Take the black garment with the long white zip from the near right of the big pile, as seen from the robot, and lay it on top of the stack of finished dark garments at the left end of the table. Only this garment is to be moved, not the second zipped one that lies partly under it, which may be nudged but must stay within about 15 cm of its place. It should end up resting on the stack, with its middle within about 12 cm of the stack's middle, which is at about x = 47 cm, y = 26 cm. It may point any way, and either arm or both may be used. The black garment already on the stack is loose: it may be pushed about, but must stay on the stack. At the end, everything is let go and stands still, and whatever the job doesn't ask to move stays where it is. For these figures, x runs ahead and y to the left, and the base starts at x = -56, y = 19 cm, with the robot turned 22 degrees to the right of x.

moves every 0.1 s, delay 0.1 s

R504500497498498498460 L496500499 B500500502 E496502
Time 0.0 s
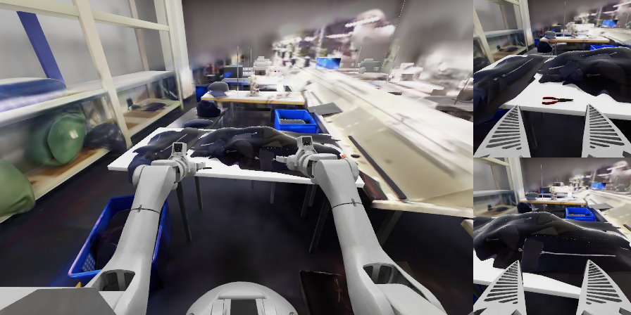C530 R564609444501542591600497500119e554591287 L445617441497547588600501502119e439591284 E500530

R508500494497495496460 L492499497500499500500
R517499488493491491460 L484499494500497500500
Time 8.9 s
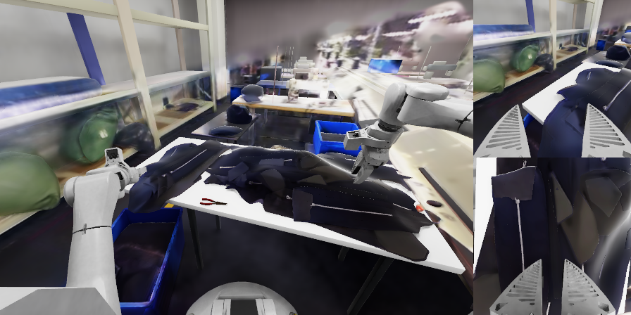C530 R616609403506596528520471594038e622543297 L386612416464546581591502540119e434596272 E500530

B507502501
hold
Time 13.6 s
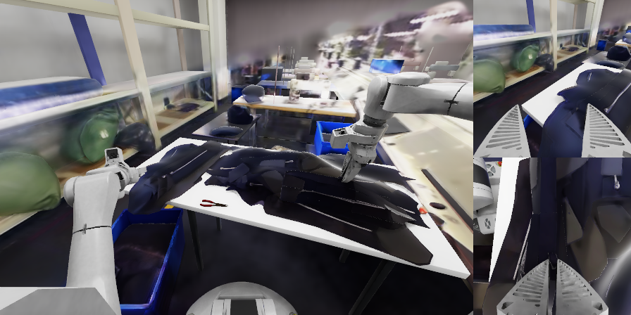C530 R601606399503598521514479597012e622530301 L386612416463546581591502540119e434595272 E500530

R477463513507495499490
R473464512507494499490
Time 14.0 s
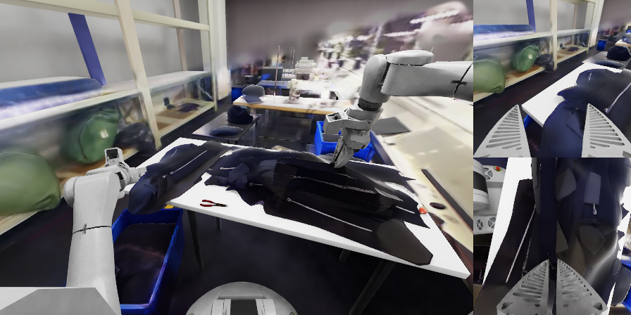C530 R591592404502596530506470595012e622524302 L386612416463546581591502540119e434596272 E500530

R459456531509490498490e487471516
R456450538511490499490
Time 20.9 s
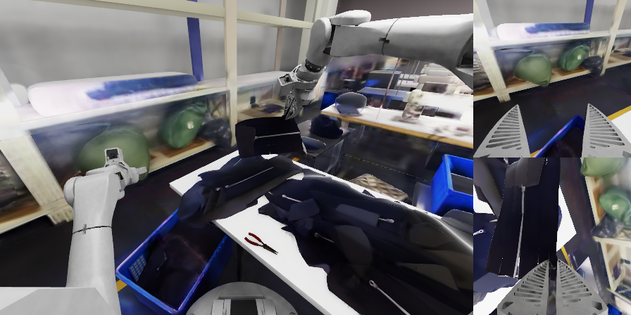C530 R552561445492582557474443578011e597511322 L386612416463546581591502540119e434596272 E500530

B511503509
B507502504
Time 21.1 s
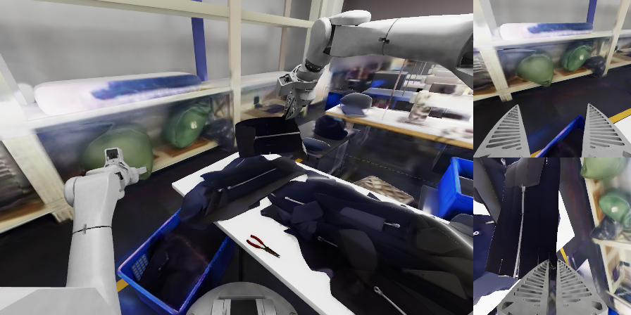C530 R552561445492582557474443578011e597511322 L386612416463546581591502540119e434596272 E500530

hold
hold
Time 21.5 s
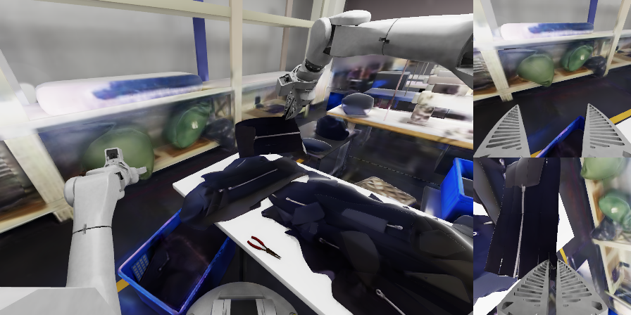C530 R553562446492581557474443578011e597512322 L386612416463546581591502540119e434596272 E500530

R484515522504495499490
R477524529506494499490
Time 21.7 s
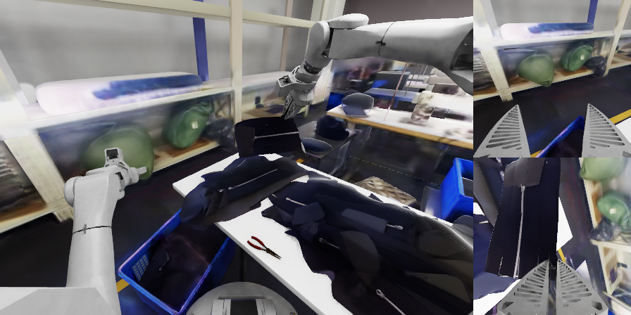C530 R551563449491580559473441576011e595513323 L386612416463546581591502540119e434596272 E500530

R469541523506492499490
R464553516507491499490
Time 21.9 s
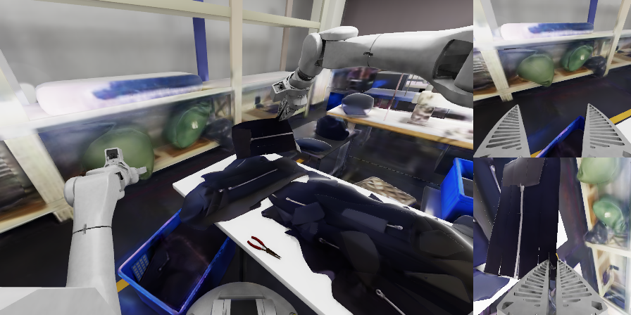C530 R545569456488576564468436570011e592518325 L386612416463546581591502540119e434596272 E500530

R463560505507491498490
R463562498507492498490
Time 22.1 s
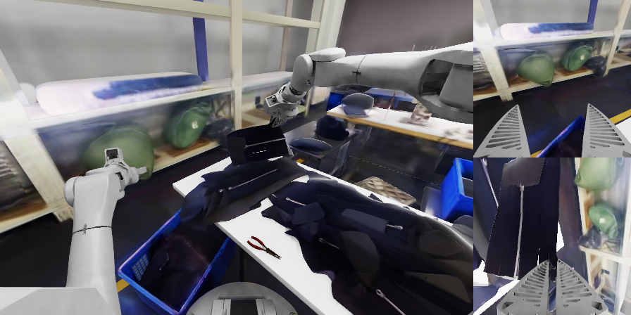C530 R537580458484572567463432564011e591524325 L386612416463546581591502540119e434596272 E500530

R465561494505494499490
R466561491503496499490
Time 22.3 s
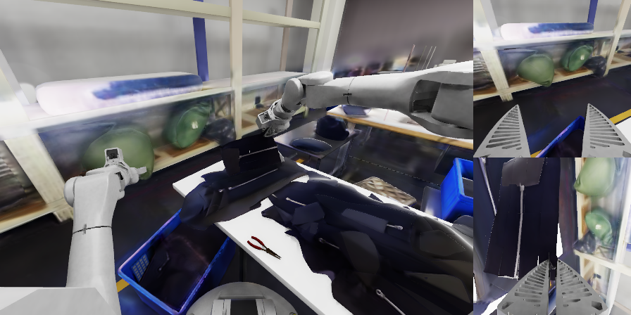C530 R531588458482570569460430559011e591529325 L386612416463546581591502540119e434596272 E500530

R463559489
R461559487e476535500
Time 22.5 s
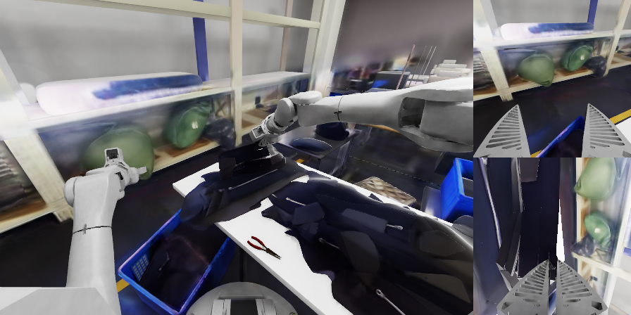C530 R525599456480568571458429557011e588535325 L386612416463546581591502540119e434596272 E500530

R462553489e472534499
R462550489
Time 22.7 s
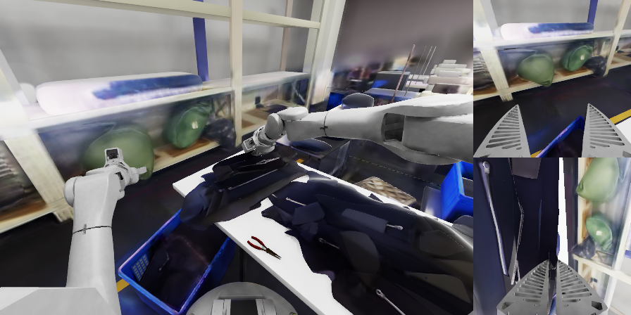C530 R517610454481568571458429557011e583541325 L386612416463546581591502540119e434596272 E500530

R464540491
R466532493
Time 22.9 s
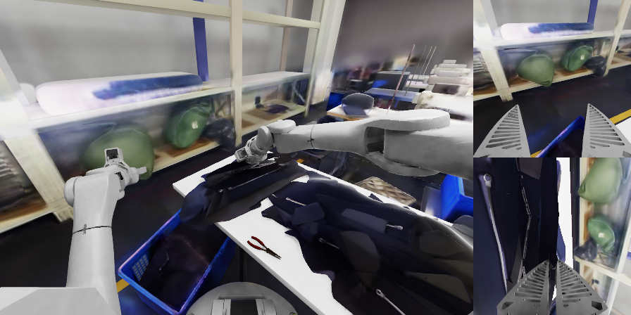C530 R510619453480568570458429557011e577546325 L386612416463546581591502540119e434596272 E500530

R471524496
R475519498
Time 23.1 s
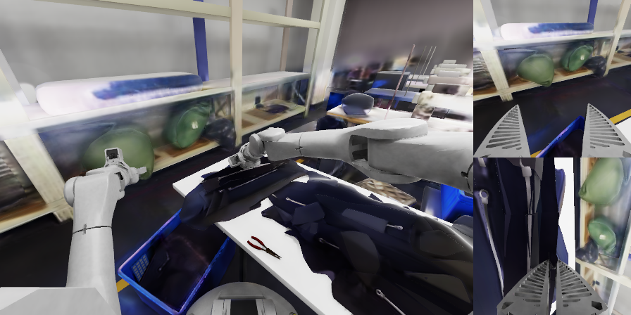C530 R504624452480568570458429557011e571550324 L386612416463546581591502540119e434596272 E500530

R482512499
R485509497
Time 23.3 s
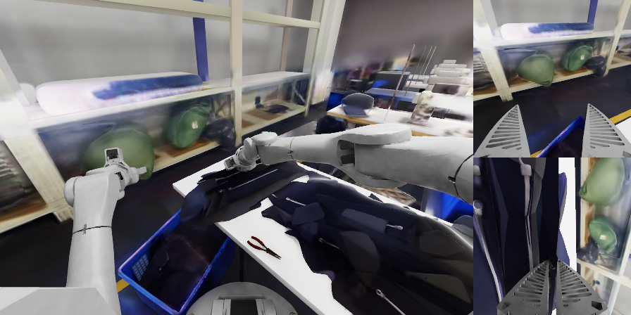C530 R501627452481568571458429557011e566551324 L386612416463546581591502540119e434596272 E500530

R491505497
R494503497
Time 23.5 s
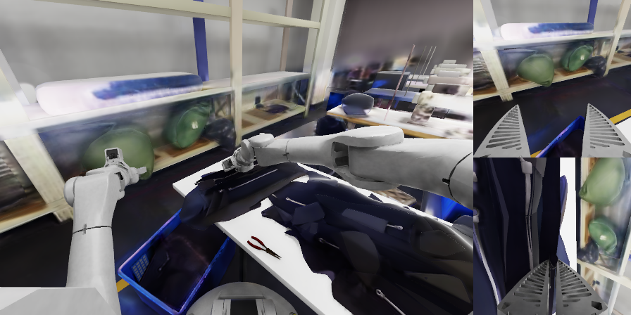C530 R498628452481568571458429557011e564552323 L386612416463546581591502540119e434596272 E500530

R496503498
R497503498
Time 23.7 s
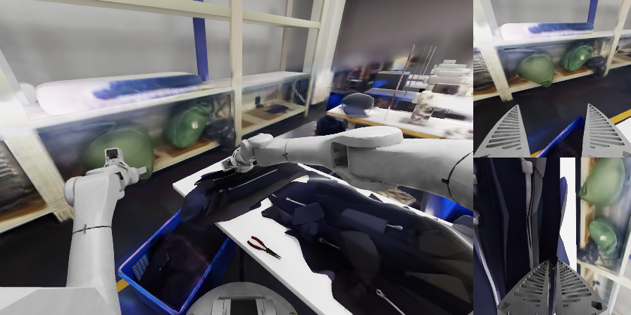C530 R498628452481568571458429557011e564552323 L386612416463546581591502540119e434596272 E500530

R497503498
R498502498
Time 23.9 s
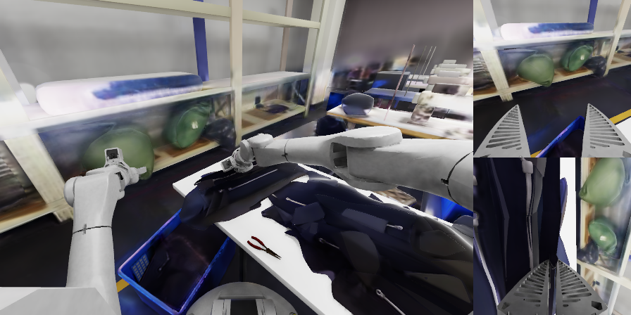C530 R498628452481568571458429557011e564552323 L386612416463546581591502540119e434596272 E500530

R498502499
hold
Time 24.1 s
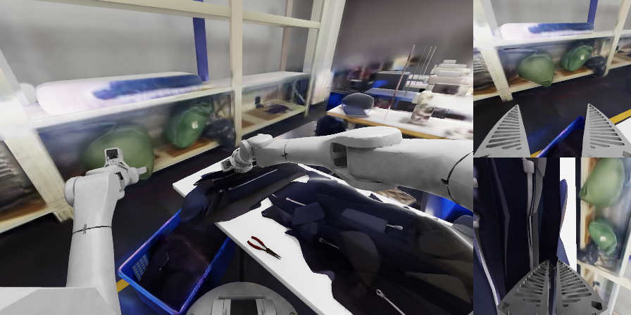C530 R497628451481568570458429557011e563552323 L386612416463546581591502540119e434596272 E500530

hold
R501499500500500500525
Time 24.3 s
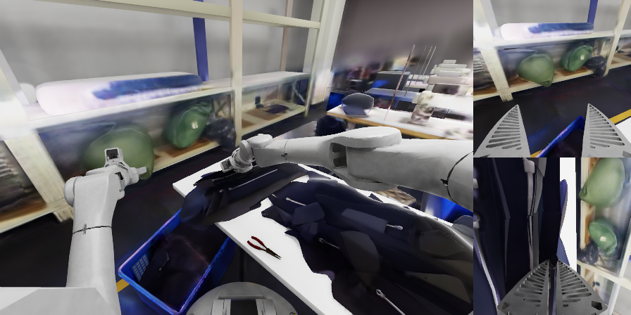C530 R497628451481568570458429557011e563552323 L386612416463546581591502540119e434596272 E500530

R501497500500500500525
R502491499500500500540
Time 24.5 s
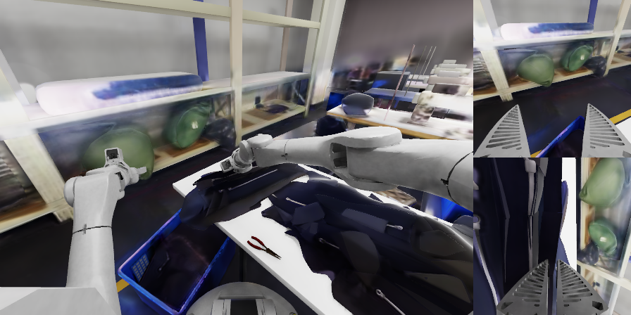C530 R497628451480568570458429557022e564552323 L386612416463546581591502540119e434596272 E500530

R503486498500500500530
R507472495501501500518
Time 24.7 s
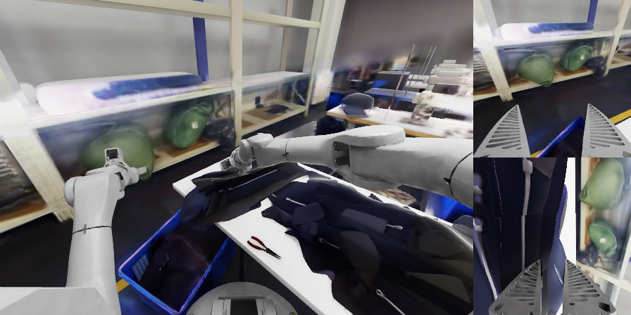C530 R496627450479569570457430557048e566551324 L386612416463546581591502540119e434596272 E500530

R509461491501501500506
R511453485
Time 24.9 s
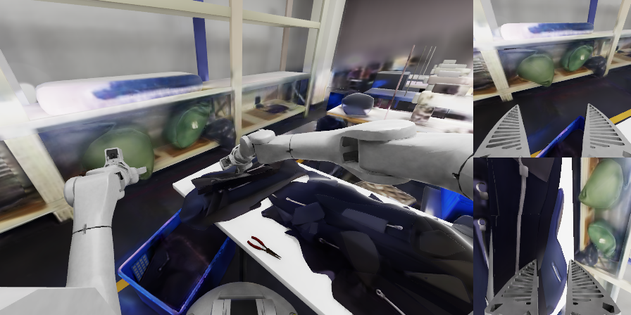C530 R497622447479569569457430557058e570548325 L386612416463546581591502540119e434596272 E500530

R514449480
R512460484
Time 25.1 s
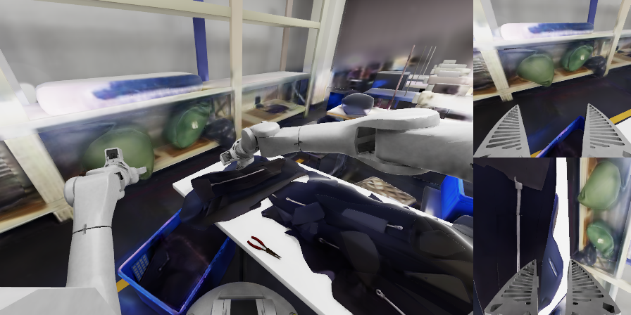C530 R498611441479569569456430556058e578543325 L386612416463546581591502540119e434596272 E500530

R510472491
R507485497
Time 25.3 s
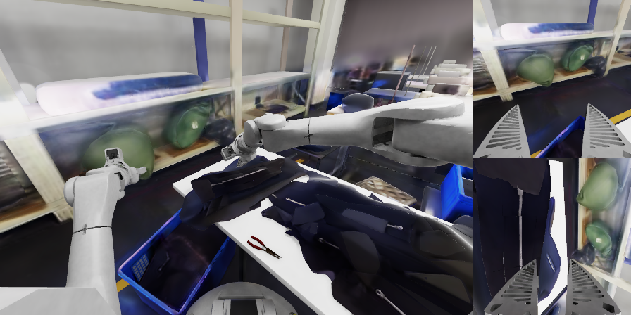C530 R499607439479569570457430556058e582540325 L386612416463546581591502540119e434596272 E500530

R505492501
R504495503
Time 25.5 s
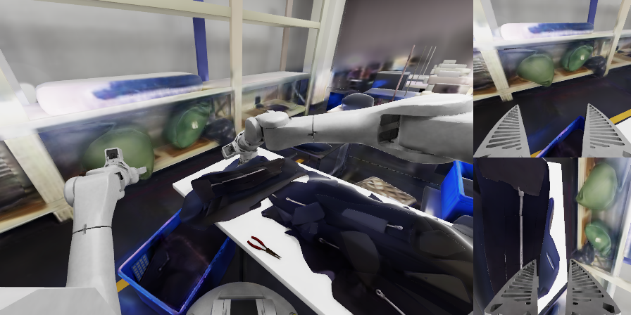C530 R500605438479568570457429556058e583539325 L386612416463546581591502540119e434596272 E500530

R503496503
R503496503
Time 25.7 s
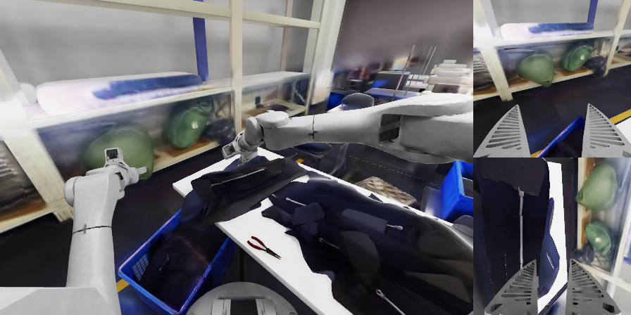C530 R500605438479568570457429556058e583539325 L386612416463546581591502540119e434596272 E500530

R503496503
R502497503
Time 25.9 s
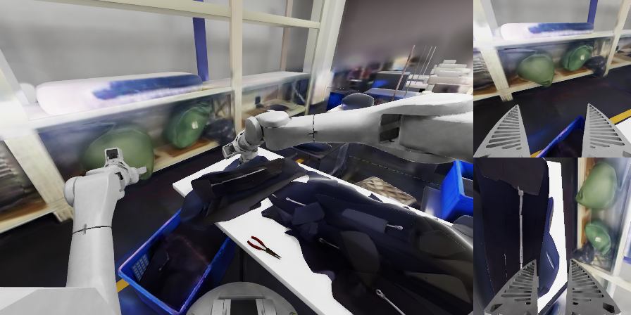C530 R501605438479568570457429556058e583539325 L386612416463546581591502540119e434596272 E500530

R501498502
R501499502
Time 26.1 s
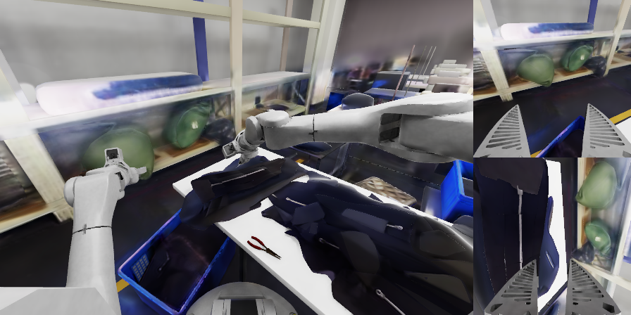C530 R501605438480568570457429556058e584539325 L386612416463546581591502540119e434596272 E500530

hold
hold
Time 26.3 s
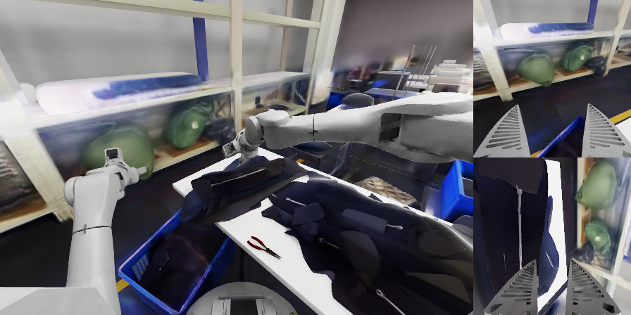C530 R501604439480568570457429556058e583539325 L386612416463546581591502540119e434596272 E500530

hold
hold
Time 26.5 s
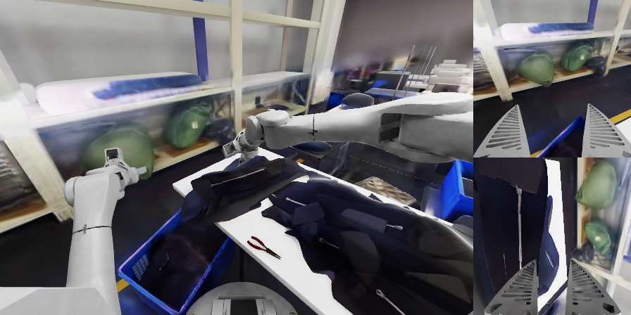C530 R501604439480568570457429556058e583539325 L386612416463546581591502540119e434596272 E500530

hold
hold
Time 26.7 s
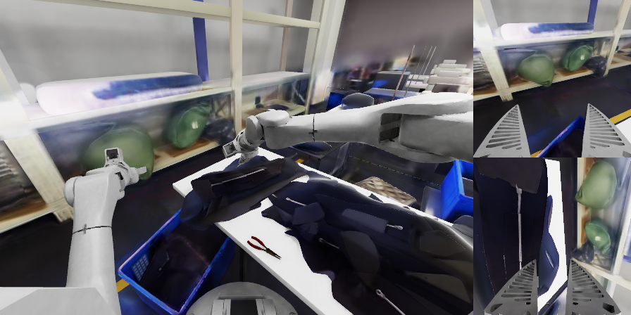C530 R501604439480568570457429556058e583539325 L386612416463546581591502540119e434596272 E500530

hold
hold
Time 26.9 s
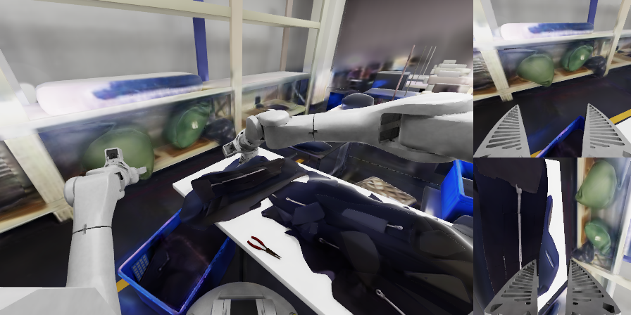C530 R501604439480568570458429556058e583539325 L386612416463546581591502540119e434596272 E500530

hold
hold
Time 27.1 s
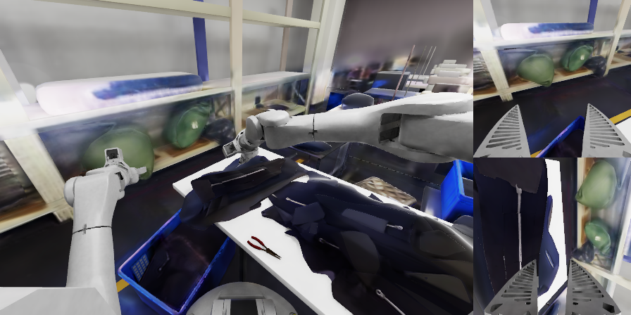C530 R501604439480568570458429556058e583539325 L386612416463546581591502540119e434596272 E500530

hold
hold
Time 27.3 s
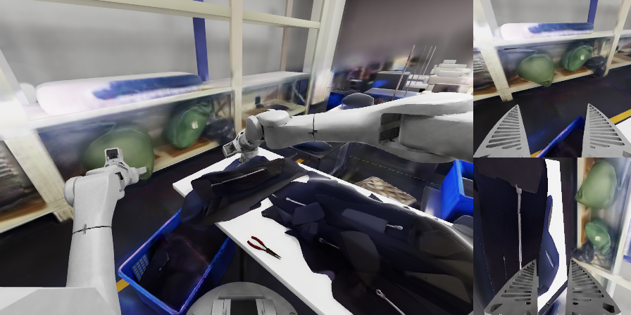C530 R501604439480568570458429556058e583539325 L386612416463546581591502540119e434596272 E500530

done
